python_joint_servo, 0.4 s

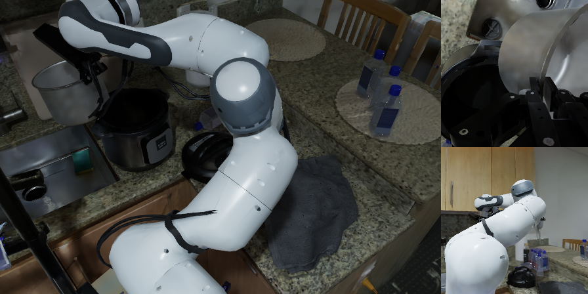R joints -4 60 98 -100 -57 106 91, 250 617 518, -8 28 -96, -13 95 29, 10. Camera -139 -229 1093, 53 47 -70, 66 -75 0
arm.servo_j([-0.066, 1.040, 1.716, -1.739, -0.994, 1.848, 1.592])
arm.gripper.move(0.010)

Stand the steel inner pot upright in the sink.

arm.servo_j([0.095, 1.040, 1.642, -1.625, -1.030, 1.887, 1.542])
arm.gripper.move(0.000)
